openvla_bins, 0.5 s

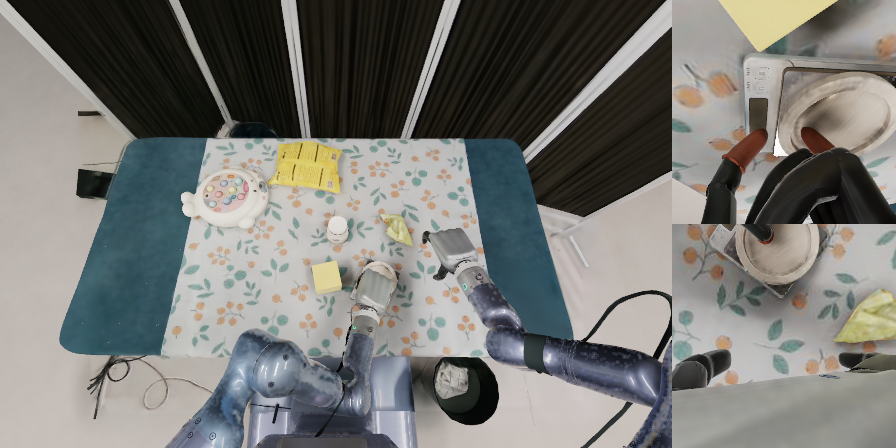R 243 89 744, -26 41 87, -18 -91 38, 84, tips -14 72 140, -22 145 144, -27 74 91, -40 77 73, -56 76 66. L 106 196 807, 35 38 86, 33 -91 26, 28, tips 23 85 129, 46 112 152, 35 73 86, 44 77 67, 58 79 57. Camera 847, 0 -39 -92

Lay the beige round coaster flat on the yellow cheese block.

128 128 128 128 128 128 219 128 128 128 128 128 128 128 128 128 128 128 128 128 128 128 128 128 130 129 128 127 0 127 131 124 128 120 125 128 128 128 128 128 128 128 128 128
